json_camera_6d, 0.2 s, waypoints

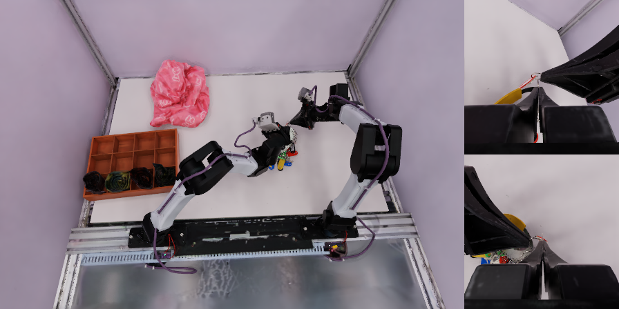R 239 -132 1018, -85 -4 52, 31 -84 44, 2. L 216 -105 1015, 36 -77 52, 72 -12 -68, 2. Camera 947, 0 -47 -89
{"right": {"position": [0.239, -0.132, 1.018], "rotation": [-0.424, -0.541, -0.726, 0.312, -0.840, 0.444], "gripper": 0.002}, "left": {"position": [0.216, -0.105, 1.015], "rotation": [-0.588, -0.625, -0.512, 0.723, -0.123, -0.680], "gripper": 0.002}}

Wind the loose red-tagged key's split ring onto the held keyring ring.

{"right": {"position": [0.240, -0.133, 1.023], "rotation": [-0.423, -0.544, -0.724, 0.303, -0.839, 0.453], "gripper": 0.000}, "left": {"position": [0.216, -0.101, 1.021], "rotation": [-0.576, -0.642, -0.507, 0.726, -0.116, -0.678], "gripper": 0.000}}
